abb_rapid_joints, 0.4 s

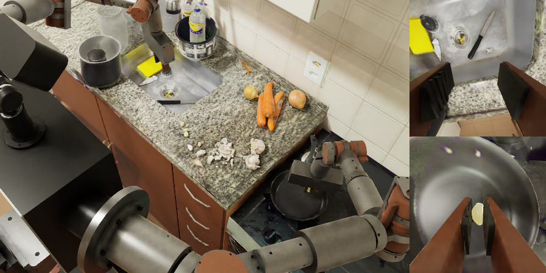R joints -15 54 -6 -68 81 59 17, 562 -324 134, 18 10 -98, 49 -87 0, 10. L joints -146 -53 159 -93 -62 86 -51, 541 342 235, 6 -1 -100, -22 -98 0, 46. Camera -138 -552 1285, 42 42 -80, 71 -71 0
T_ROB_R: MoveAbsJ [-15.1,54.0,-5.7,-68.0,81.3,59.5,17.3], vmax, fine, tool0;
T_ROB_R: g_MoveTo 10.2;
T_ROB_L: MoveAbsJ [-145.9,-52.6,159.5,-93.1,-61.8,86.2,-50.7], vmax, fine, tool0;
T_ROB_L: g_MoveTo 45.8;

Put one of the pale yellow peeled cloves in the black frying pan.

T_ROB_R: MoveAbsJ [-17.1,54.8,-5.8,-66.3,80.5,57.6,16.8], vmax, fine, tool0;
T_ROB_R: g_MoveTo 23.3;
T_ROB_L: g_MoveTo 46.2;
